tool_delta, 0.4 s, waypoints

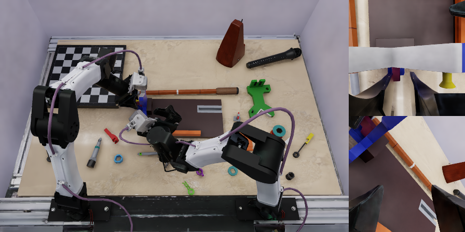R -46 853 470, -25 22 94, 60 -73 33, 69. L -149 889 537, 72 69 -4, -2 -4 -100, 21. Camera 957, -1 88 48, 100 1 0

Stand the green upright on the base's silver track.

R447535500501490518499 L512496466503501502501
